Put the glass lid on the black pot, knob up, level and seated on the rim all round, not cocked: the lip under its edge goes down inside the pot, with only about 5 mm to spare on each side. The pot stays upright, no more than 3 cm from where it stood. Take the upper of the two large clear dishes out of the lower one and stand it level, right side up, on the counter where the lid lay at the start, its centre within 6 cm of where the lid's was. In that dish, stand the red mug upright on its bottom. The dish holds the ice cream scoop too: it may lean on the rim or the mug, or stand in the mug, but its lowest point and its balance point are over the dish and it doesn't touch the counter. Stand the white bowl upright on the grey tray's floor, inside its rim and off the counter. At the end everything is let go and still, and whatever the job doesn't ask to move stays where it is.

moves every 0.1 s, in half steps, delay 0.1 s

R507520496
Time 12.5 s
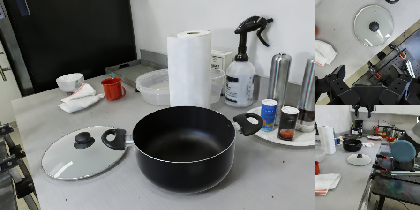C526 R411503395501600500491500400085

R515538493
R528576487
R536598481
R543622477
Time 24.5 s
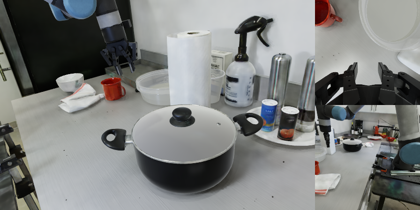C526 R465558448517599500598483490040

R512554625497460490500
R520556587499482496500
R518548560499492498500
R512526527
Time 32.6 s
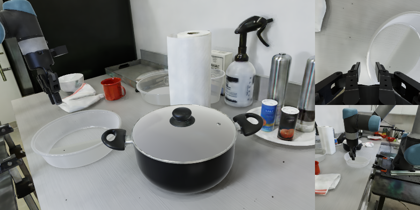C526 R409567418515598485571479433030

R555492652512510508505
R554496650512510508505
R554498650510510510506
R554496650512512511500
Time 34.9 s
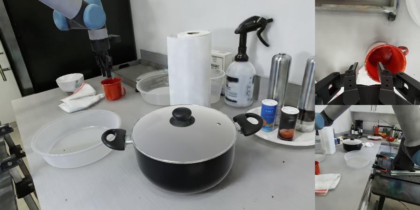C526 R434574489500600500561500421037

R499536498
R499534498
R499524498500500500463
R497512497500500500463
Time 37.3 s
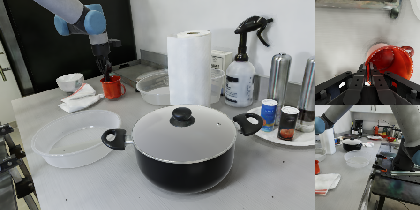C526 R434577488499600500561500421004

R503480503
R503488503
R504488505
R504490505
R503490503
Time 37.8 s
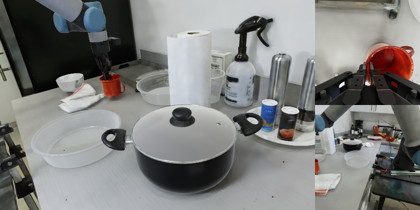C526 R434575488499600500561500421004

R501494502
R501496502
hold
hold
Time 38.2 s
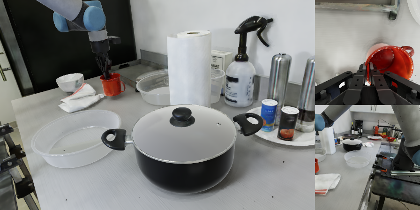C526 R434575488500600500561500421004

R500474497
R501450494
R500414474
R500398459
R493420413
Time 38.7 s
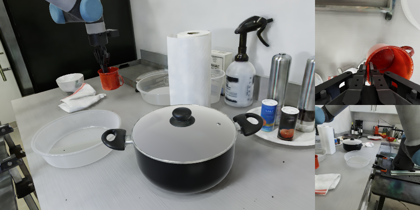C526 R433564486500600500561500421004

R486456379
R483488353
R484494355
R483500353
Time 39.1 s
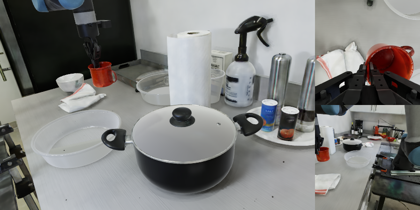C526 R431556465500600500561500421004

R481500355
R481500355
R481502355
R481502352
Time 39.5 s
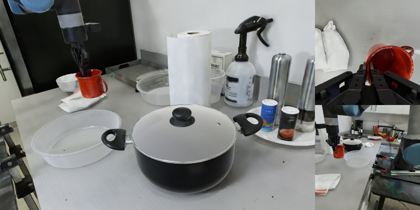C526 R427555438500600500561500421004

R480502353
R480502353
R481502355
R482524362
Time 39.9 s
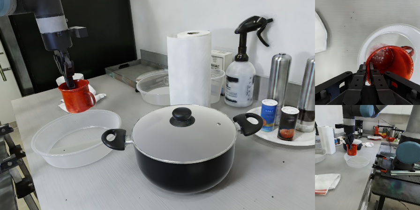C526 R424555412500600501561500421004

R481546370
R485584413
R490604451
R496594483
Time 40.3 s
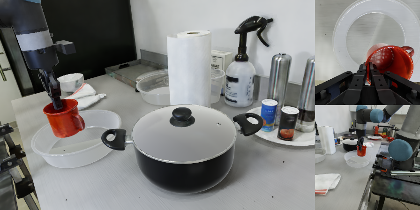C526 R422562392501600501561500421004

R495570488
R496544495
R495538497
R495520497498500501527
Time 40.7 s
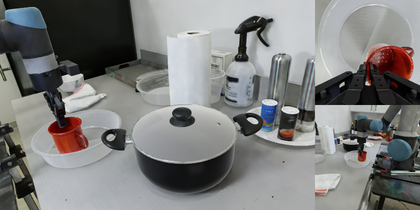C526 R421577390501600501561500421004

R495512497498500501527
R495506497498500501526
R496506498500500503514
R495506497
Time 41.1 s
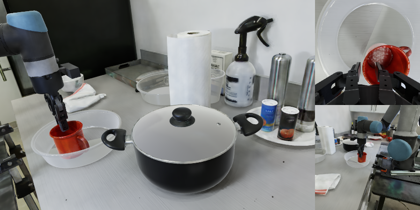C526 R422578390501600500561499421030

R495504497
R496504498
hold
hold
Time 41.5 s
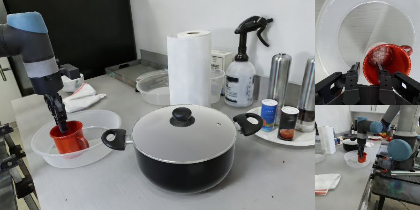C526 R421578390500600500561500421031

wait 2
R500474500
R500450500
R511418522500502497500
R517404546502504493500
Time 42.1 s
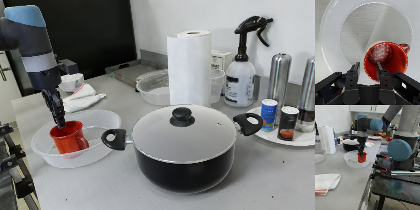C526 R420575390499600500561500421031

R532430593505506488500
R541468622510506484500
R547498645512508483500
R547498645512508483500
